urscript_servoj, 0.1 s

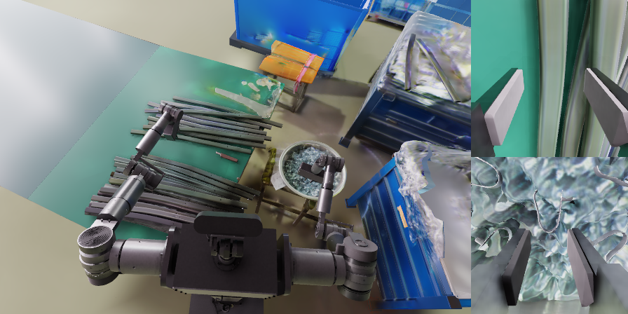R joints 130 -81 -84 -70 2 104 10, 531 -421 -34, 12 -5 -99, -36 -93 0, 24. L joints -146 -91 124 -42 -23 82 -107, 727 336 71, 21 -2 -98, 97 -10 21, 40. Camera -127 -9 1345, 49 0 -87, 5 -100 3
servoj([2.2732, -1.4081, -1.4590, -1.2161, 0.0264, 1.8072, 0.1819]) # right
rq_move(178) # right
servoj([-2.5542, -1.5967, 2.1621, -0.7260, -0.4038, 1.4237, -1.8755]) # left
rq_move(129) # left

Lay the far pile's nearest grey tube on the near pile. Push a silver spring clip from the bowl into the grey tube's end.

rq_move(179) # right
servoj([-2.5544, -1.5971, 2.1621, -0.7262, -0.4038, 1.4253, -1.8755]) # left
rq_move(132) # left
